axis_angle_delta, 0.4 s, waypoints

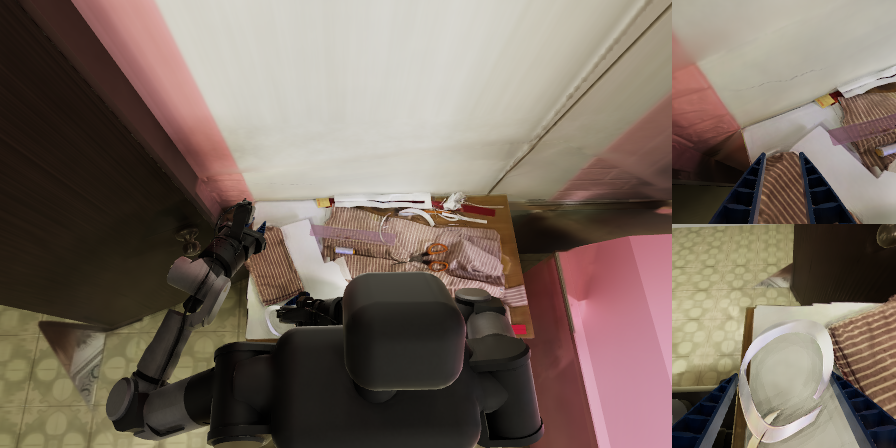R 159 202 45, 0 72 -69, 100 0 0, 85. L 404 266 191, 73 -29 -62, -37 -93 0, 29. Camera 10 47 1307, 33 1 -94, -2 -100 -2

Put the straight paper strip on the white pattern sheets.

right position: 2.9 -8.1 5.2; rotation: -0.96 -0.09 -0.26 4.4; gripper: 4.4
left gripper: 3.0
